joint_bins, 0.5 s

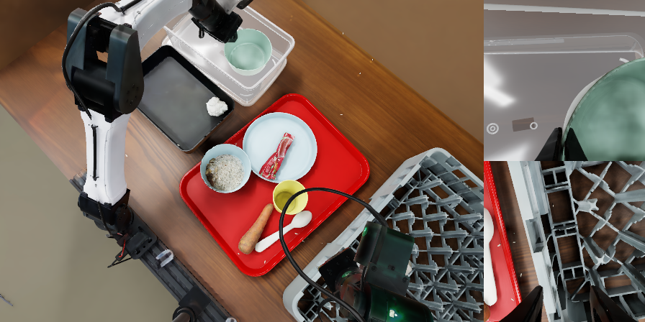R joints 22 79 65 -67 7 35, 244 -169 155, 18 -5 -98, -23 -97 0, 33. L joints 21 129 108 -49 19 14, 505 377 89, 41 -19 -89, 1 -98 22, 5. Camera 142 4 772, 20 18 -96, 70 -72 1

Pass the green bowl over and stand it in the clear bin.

128 128 128 127 128 128 89 128 131 120 139 128 128 0
